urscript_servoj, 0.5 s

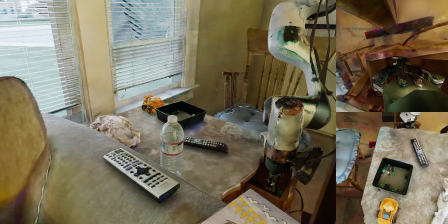R joints -33 77 24 -128 -126 136 115, 256 52 -111, -4 -20 -98, 16 97 -21, 13. Camera 222 786 449, 50 -77 -40, -83 -55 2
servoj([-0.5730, 1.3415, 0.4154, -2.2325, -2.1941, 2.3782, 2.0121])
rq_move(216)

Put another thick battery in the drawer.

servoj([-0.5688, 1.3783, 0.4041, -2.1963, -2.2206, 2.3859, 2.0067])
rq_move(175)
